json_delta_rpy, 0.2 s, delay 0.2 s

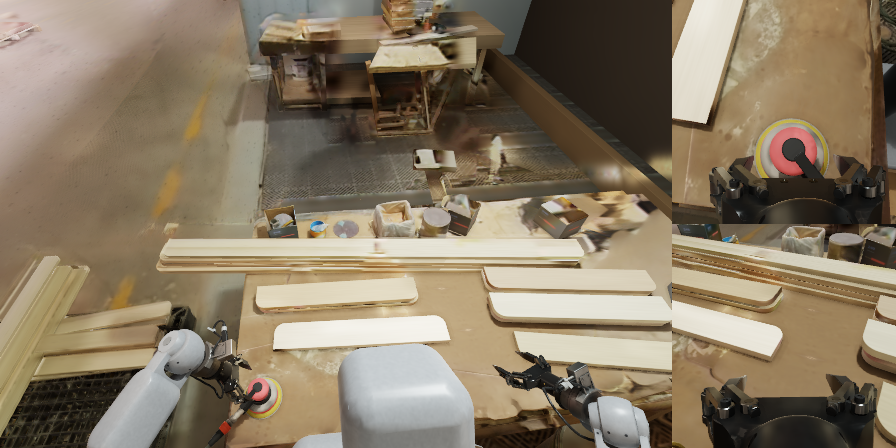R 291 -454 166, 74 30 -60, 36 -93 -1, 88. L 306 288 119, 5 -36 -93, -99 -15 0, 88. Camera -99 48 1164, 70 -4 -71, -8 -100 -2

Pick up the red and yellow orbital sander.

{"left": {"position": {"x": 1.0, "y": -1.8, "z": -8.9}}}
